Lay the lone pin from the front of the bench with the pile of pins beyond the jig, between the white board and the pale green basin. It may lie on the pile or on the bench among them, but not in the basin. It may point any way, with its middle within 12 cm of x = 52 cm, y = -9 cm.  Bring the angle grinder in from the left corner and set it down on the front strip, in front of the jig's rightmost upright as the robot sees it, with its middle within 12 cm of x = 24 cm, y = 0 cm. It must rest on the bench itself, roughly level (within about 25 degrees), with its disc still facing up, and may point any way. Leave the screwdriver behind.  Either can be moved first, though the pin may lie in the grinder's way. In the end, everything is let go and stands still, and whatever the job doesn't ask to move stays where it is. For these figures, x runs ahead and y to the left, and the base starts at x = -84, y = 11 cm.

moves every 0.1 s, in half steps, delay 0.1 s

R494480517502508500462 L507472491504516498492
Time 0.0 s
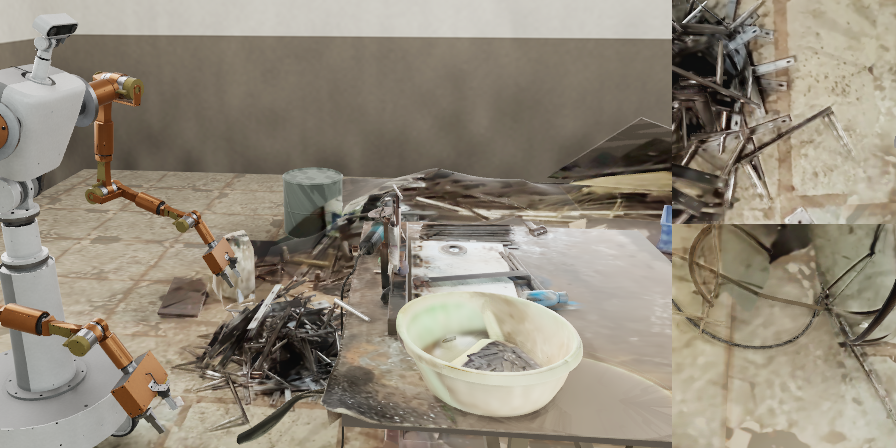C519 R400746588552585494489499401084e277672599 L407755809549587493487499401084e291669832 E500536

R492456535504518499462 L514444484505530495492
R490448544504520499481 L516432484505536495500
R490448546504520499500 L514434484506536497500
R490446544506520499500 L516434486508534497500
R490446546506520499500 L518432486507534495500
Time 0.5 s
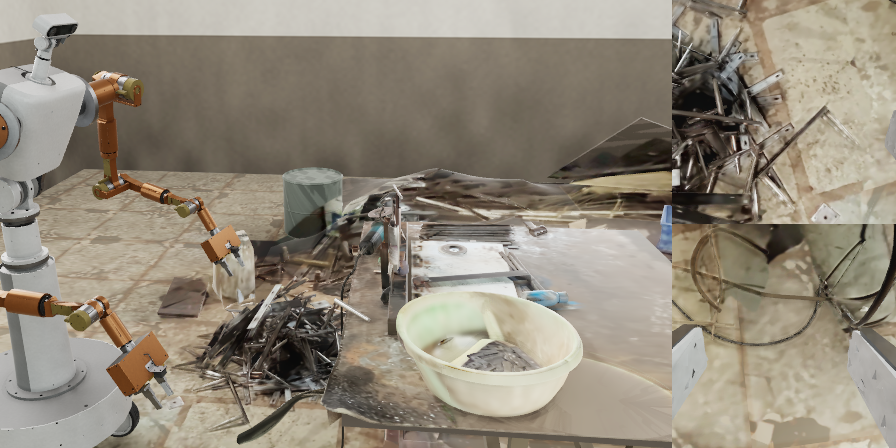C519 R396735596550586488474502403048e275672610 L410740804548586484460505409077e296667844 E500536

R490448544504522499500 L518432484507536495500
R490448544504522499500e498496531 L518432486505536495500
R490446546506520499500e500498514 L520432483505536495500
R491446541504518498500 L518432486507536495500
R491446541504520498500 L520432483507536495500
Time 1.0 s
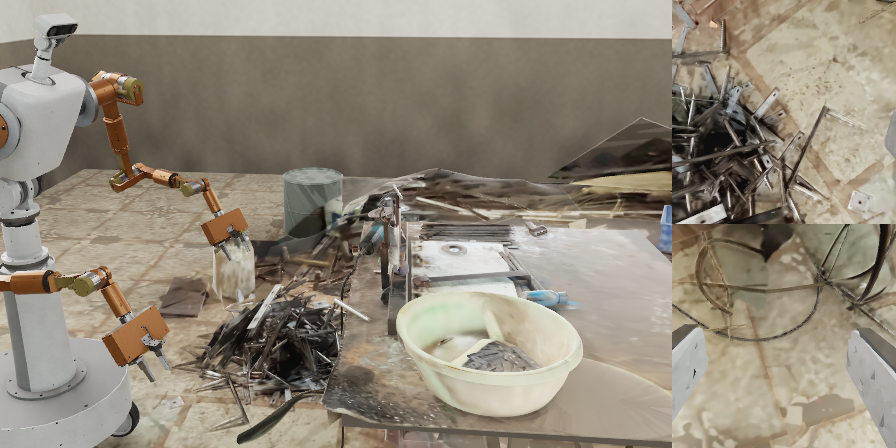C519 R391721606546587481454506412047e274671622 L414720798543586472429513431077e310661861 E500536

R490446544504520499500e511498521 L520432483505534495500
R490446544504520499500e515502504 L520430483505534495500
R491446539504520499500 L520430483507536495500
R489446542506520499500 L522430483507536495500
R490446546506520499500e520500516 L522430483505534495500
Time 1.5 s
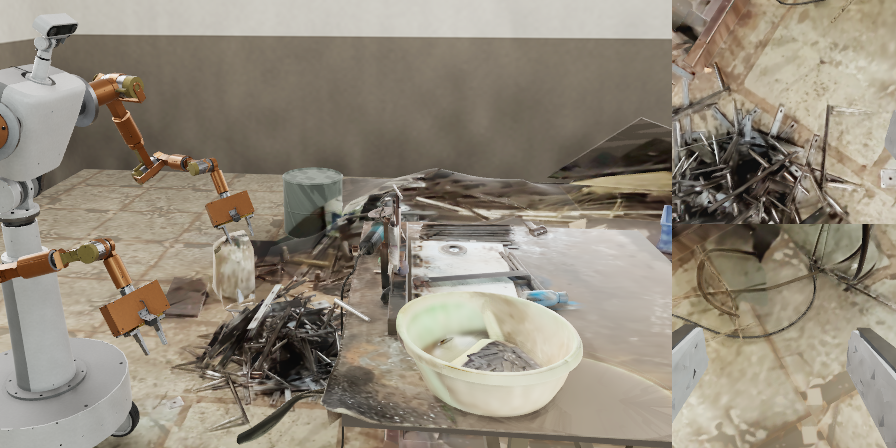C519 R387708617542588476438508422047e277670630 L418702793535586464411520460077e328653872 E500536

R490446544504522499500e526504501 L522430483505534493500
R491446539502520498500 L522430483505536493500
R491446541504520498500 L522430483505536495500
R490446544506520499500e535498518 L524428481507534495500
R490444544506520499500e543502503 L524426481507534495500
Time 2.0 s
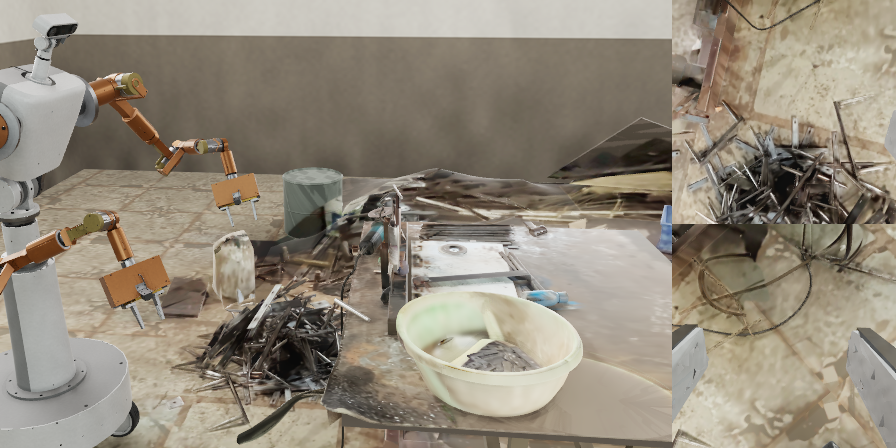C519 R383695628536589472424511436047e283669637 L422684788526587459403525493077e347643877 E500536

R493444537504520498500 L524426481505536495500
R491446541504520498500 L524428481505536495500
R489446544504520499500e547494518 L524428481505534495500
R488444544504520499500e557498505 L522426479505534493500
R491444539504520498500 L522426479505534493500
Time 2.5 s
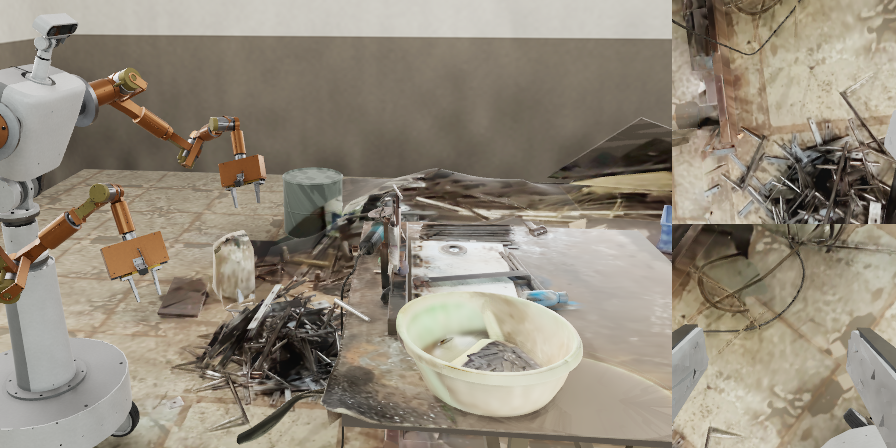C519 R379682637530590468413512452047e293667642 L426666783515589457408529528077e367633874 E500536

R491446541506522497500 L523428479505534495500
R489446542506522497500e555488519 L523426479505534495500
R489444542504520499500e565490506 L521426477505536495500
R491444537504520498500 L521426477503536496500
R497466525504512498500 L516454486502518498500
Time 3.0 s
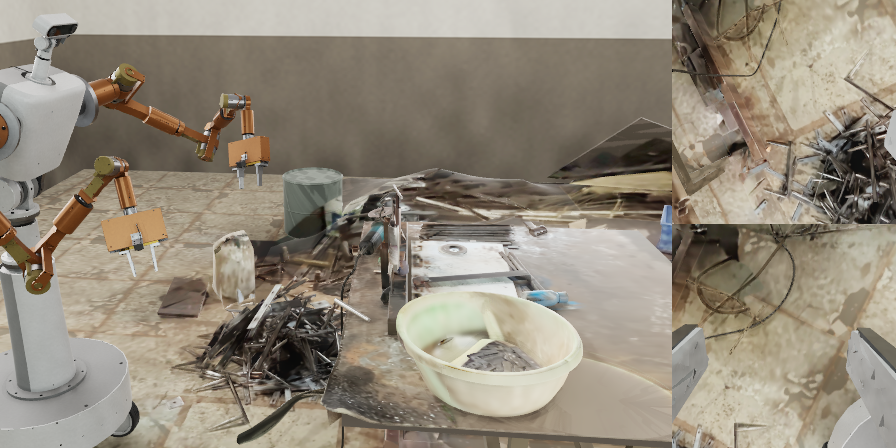C519 R376669647524591466405514471047e304664647 L431648778504592460425529559077e382625868 E500536

R501488510e516498498 L509484495
R502496502e513502490
R502496502
R502496502
R502498502
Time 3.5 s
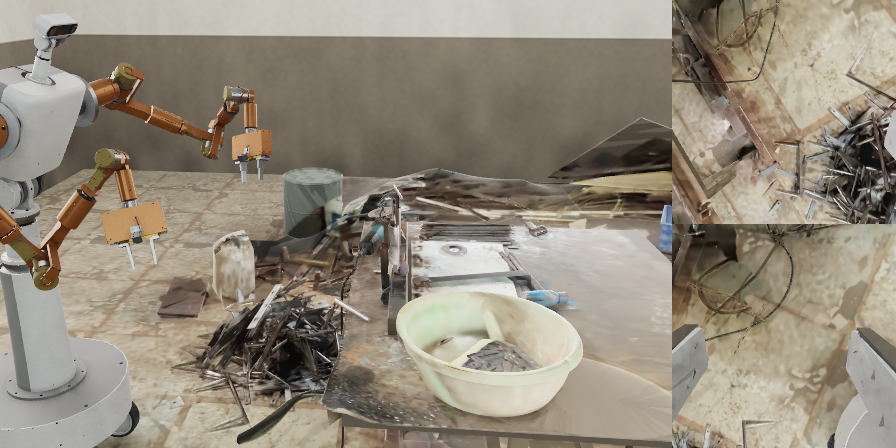C519 R375668648523591467405514472047e307663648 L432646778504592460426529560077e386622865 E500536

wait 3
B505499502
B509497503
B514496505
B517495506
B518494506
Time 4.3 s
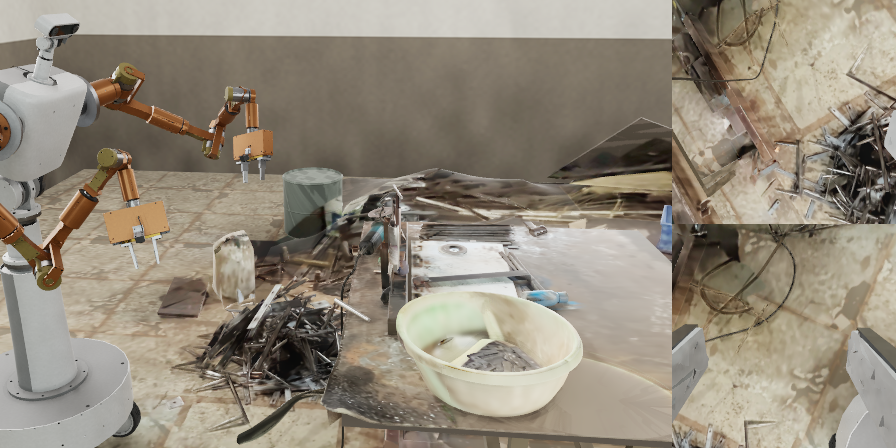C519 R378668648524591467405514472047e310663648 L434646778504592460425529560077e388622865 E500536

B518494506
B518494506
B518494506
B518494507
B518494507
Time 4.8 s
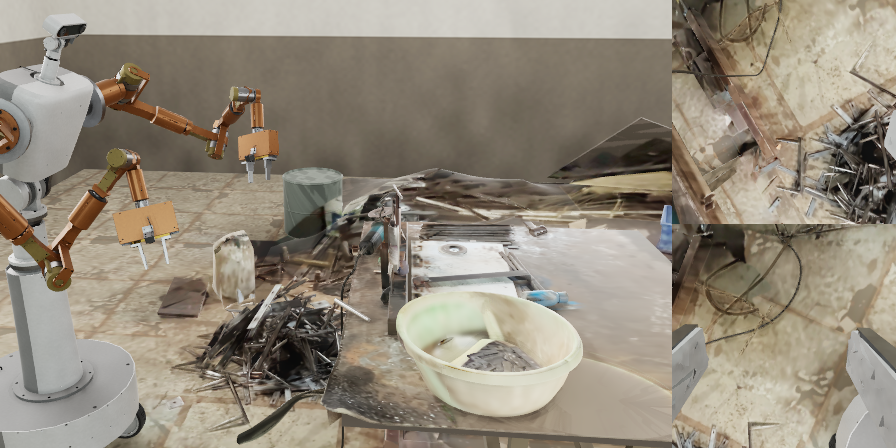C519 R385668648524591467406514470047e317663646 L438646778504592460424529559077e391622865 E500536

B518494507
B519494507
B519494506
B519494506
B518493506
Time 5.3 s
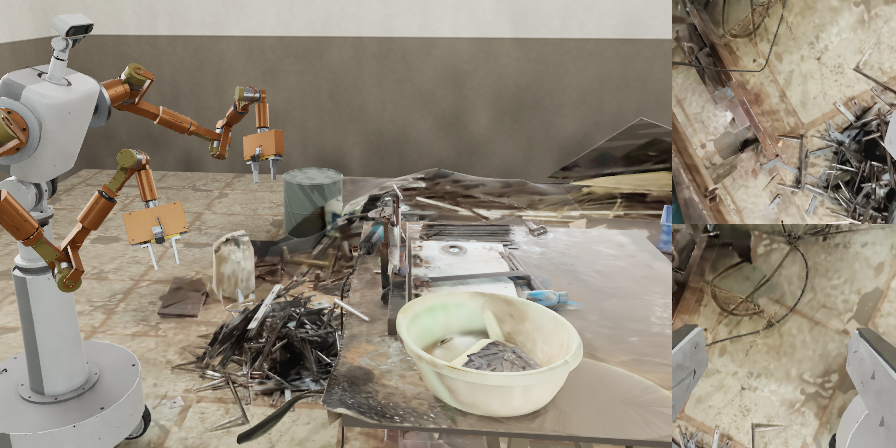C519 R392668647525591467406514469047e323663645 L443646779505592460423529557077e394622864 E500536

B518493507
B518493507
B518494507
B518494507
B518494507
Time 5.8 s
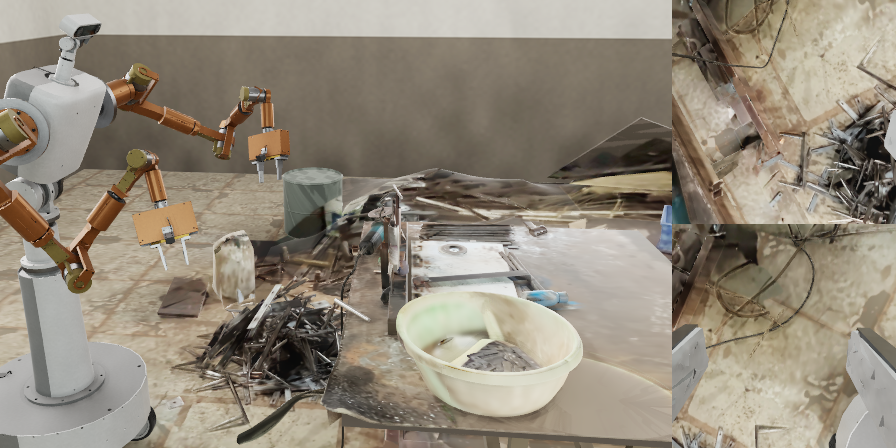C519 R398668647525591468407514467047e329663644 L447646779506592460423529556077e397622864 E500536

B518494506
B518494506
B518494506
B518494507
B518494507
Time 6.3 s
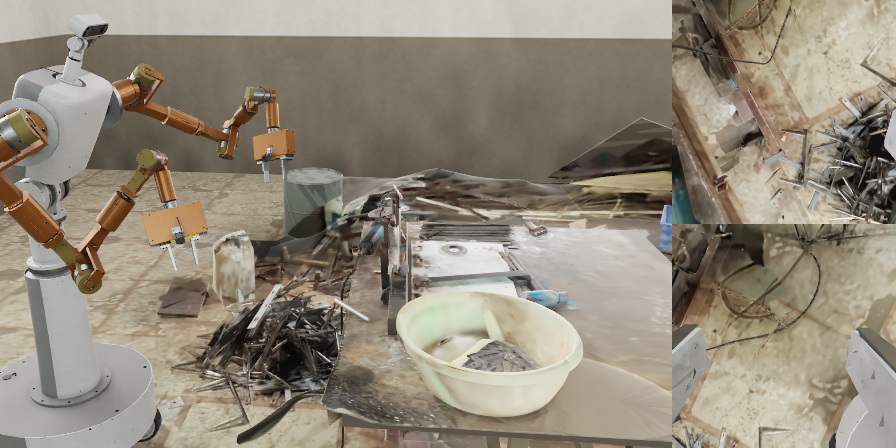C519 R405668647526591468407514466047e337663642 L452646780506592461422529555077e401622864 E500536

B518494507
B518494507
B518493506
B518493506
B518493507
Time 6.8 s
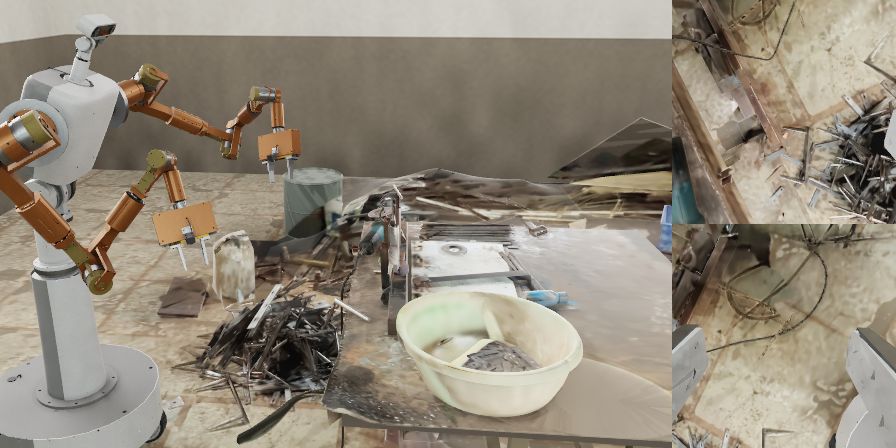C519 R411668647526591469408514464047e344663641 L457646780507592461421529554077e404622864 E500536

B519494506
B519494507
B519494507
B518494506
B518494507
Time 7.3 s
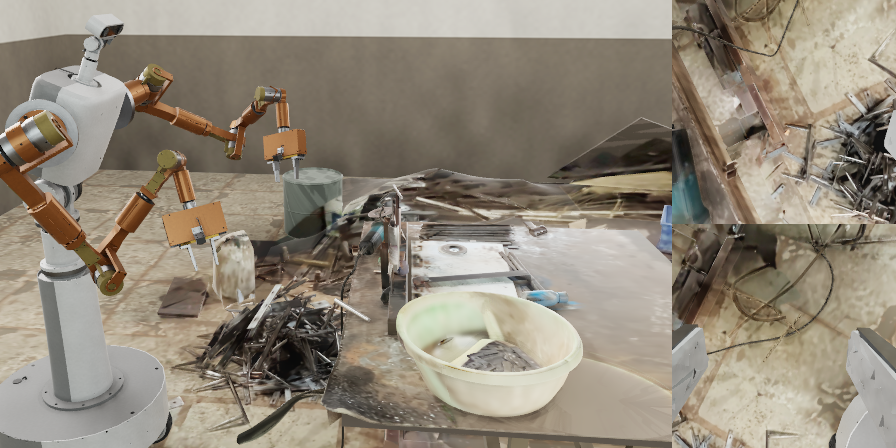C519 R418668647527591469408514463047e350663640 L462646781507592461420529552077e408622863 E500536

B518494507
B518494506
B518494507
B518493506
B518493506
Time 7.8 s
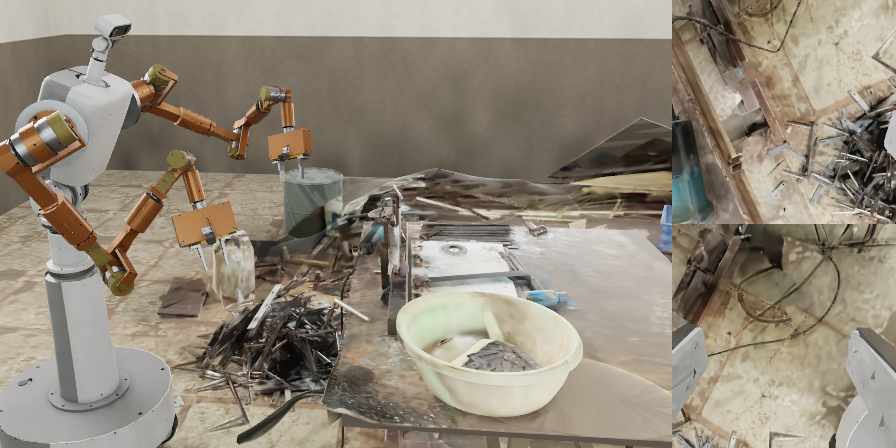C519 R425668647527591469409514462047e357663639 L466646782508592461419529551077e411622863 E500536

B518493507
B518494507
B518494507
B518494507
B518494506
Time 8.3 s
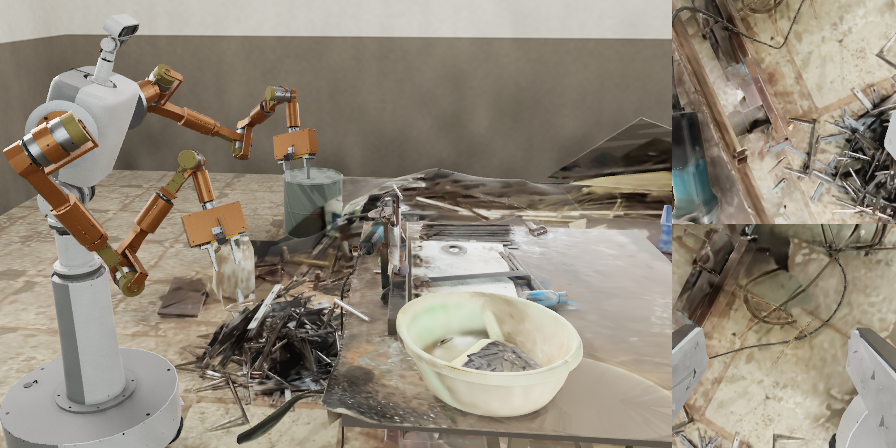C519 R432668647528591470409514460047e364663638 L471646782509592461418529550077e415622863 E500536

B518494506
B518494506
B518494506
B518493507
B518493507
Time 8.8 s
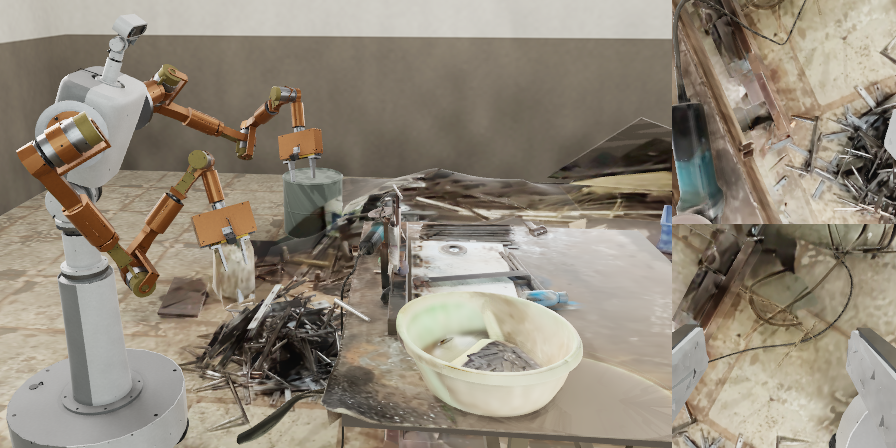C519 R438668647528591470410514459047e371663637 L475646783509592461418529549077e418622863 E500536

B518493507
B518494507
B518494507
B518494506
B518494506
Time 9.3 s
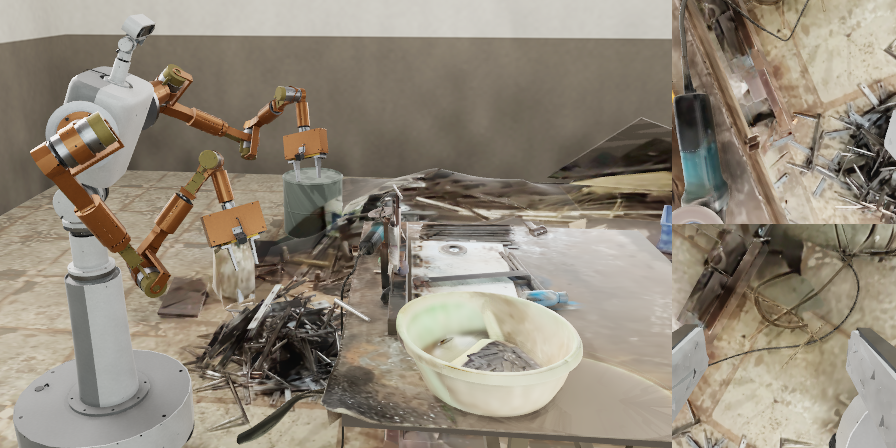C519 R444668648528591471411514457047e377663637 L479646784510592461417529548077e421622863 E500536

B518494506
B518494506
B518494507
B518493507
B518493507
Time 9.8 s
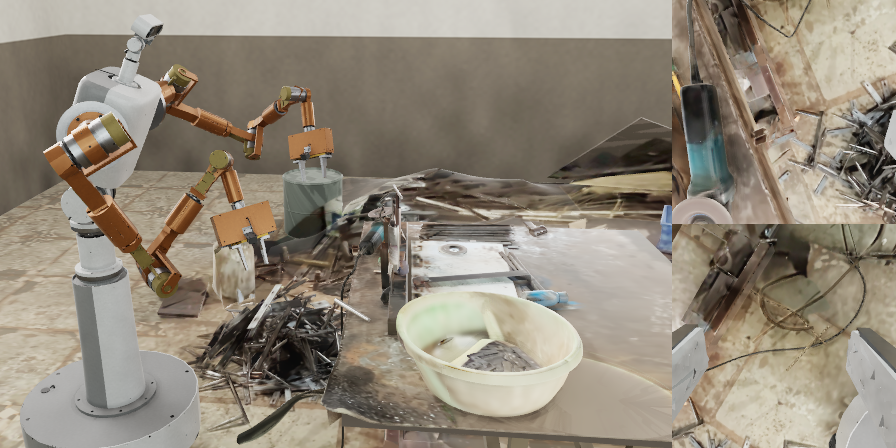C519 R452668648529591471411514456047e384663636 L484646785510592461416529546077e425622863 E500536

B518493507
B518494506
B518494506
B518494506
B518494507
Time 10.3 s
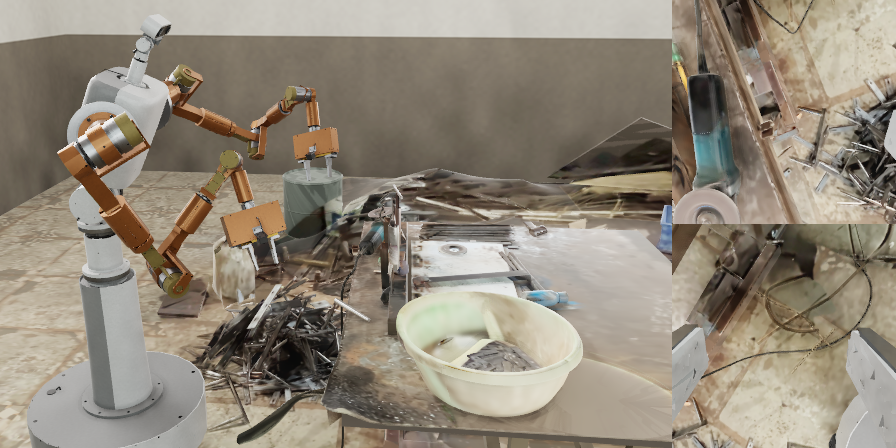C519 R458668649529591472412514455047e391663636 L489646786511592462415529545077e428622864 E500536

B518494507
B518494507
B518494507
B518493506
B518493506
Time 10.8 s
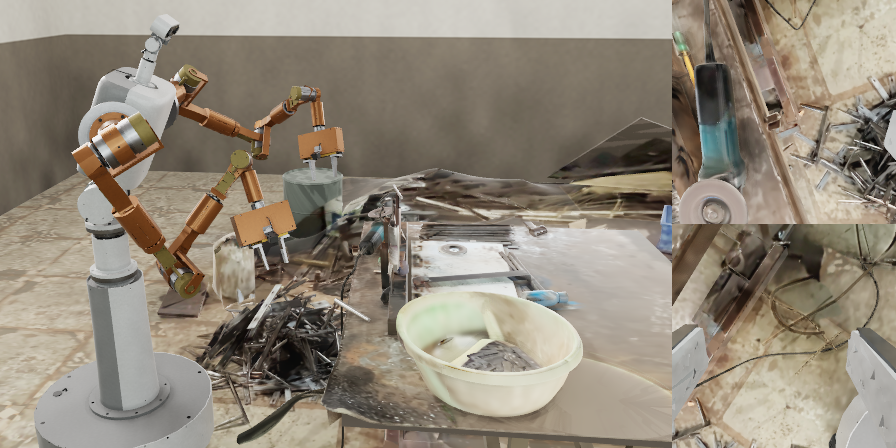C519 R465668649530591472413514453047e398663636 L493646788512592462415529544077e431622864 E500536

B518493506
B518494507
B518494507
B518494507
B518494507
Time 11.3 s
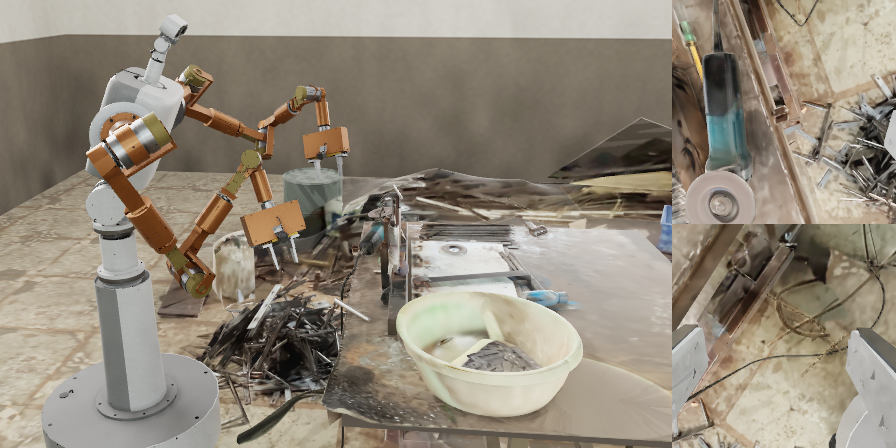C519 R472668650530591473413514452047e405663635 L498646789512592462414529542077e435622864 E500536

B518494506
B518494506
B518493507
B518493507
B518493507
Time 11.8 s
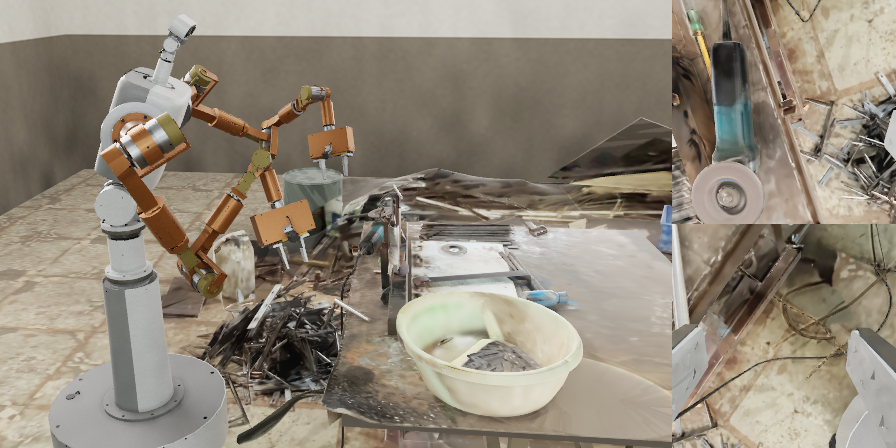C519 R478668651531591473414514451047e412663635 L503646790513592462413529541077e438622864 E500536

B518494506
B518494506
B518494506
B518494506
B518494507
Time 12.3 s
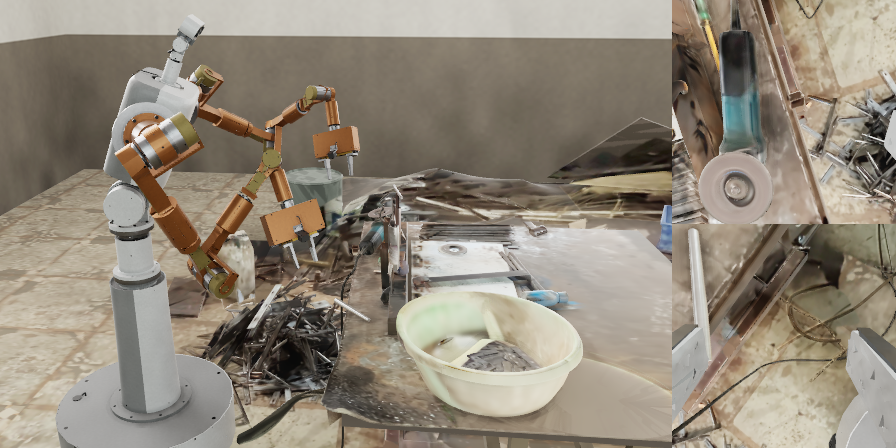C519 R485668652531591473415514449047e419663635 L507646791513592462413529540077e441622865 E500536

B518494507
B518494507
B518493507
B518493506
B518493506
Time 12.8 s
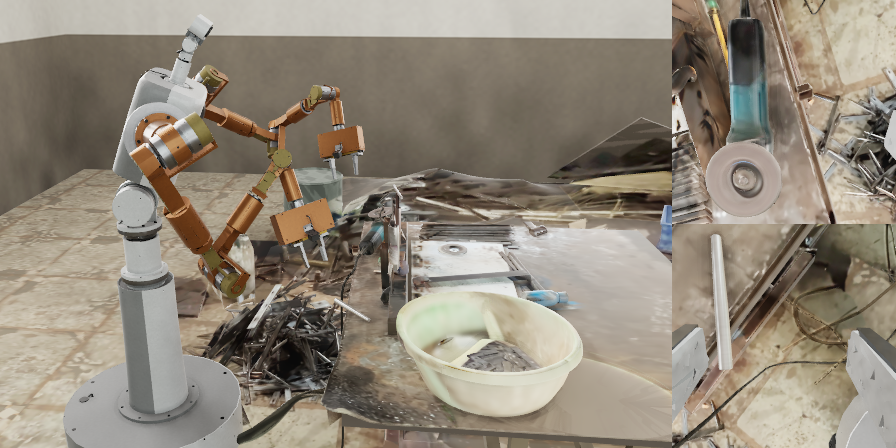C519 R491668653532591474416514448047e426663635 L511646793514592463412529538077e445622865 E500536

B517494507
B517494506
B517494507
B518494507
B518494507
